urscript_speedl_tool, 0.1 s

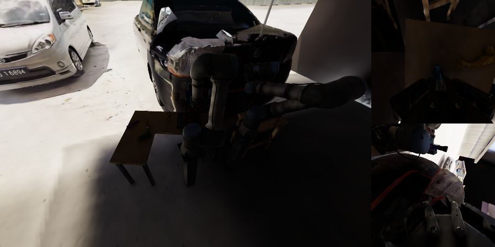R 366 479 1067, -77 32 56, -45 -89 -10, 42. L 240 924 976, 4 100 0, 7 0 -100, 16. Camera 1448, 0 71 70, 100 0 0

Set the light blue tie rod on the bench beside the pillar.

speedl(in_tool([0.000, 0.000, 0.000, 0.00, 0.00, 0.00]), a=5) # right
rq_move(133) # right
speedl(in_tool([-0.002, 0.002, 0.008, 0.00, 0.00, 0.00]), a=5) # left
rq_move(133) # left
